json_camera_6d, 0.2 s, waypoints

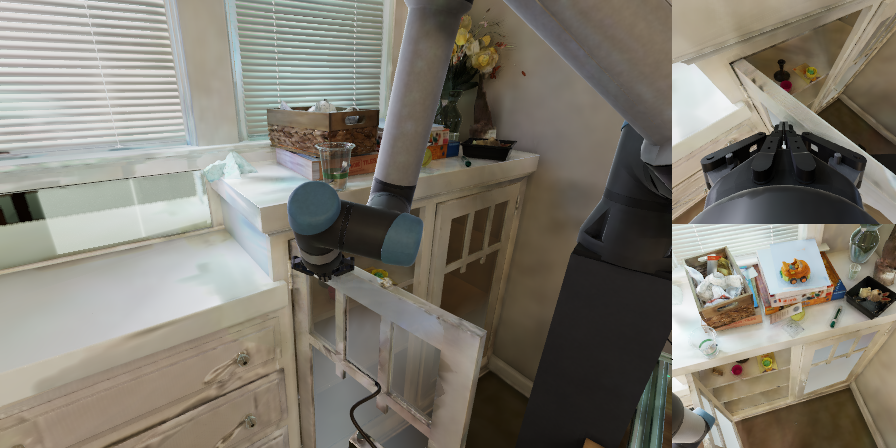R -23 109 736, 3 47 88, 100 1 -5, 1. Camera 637, 0 -93 -38
{"arm": {"position": [-0.023, 0.109, 0.736], "rotation": [0.034, -0.883, 0.468, 0.999, 0.015, -0.045], "gripper": 0.001}}

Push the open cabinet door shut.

{"arm": {"position": [-0.011, 0.104, 0.745], "rotation": [0.006, -0.883, 0.469, 1.000, 0.001, -0.012], "gripper": 0.000}}
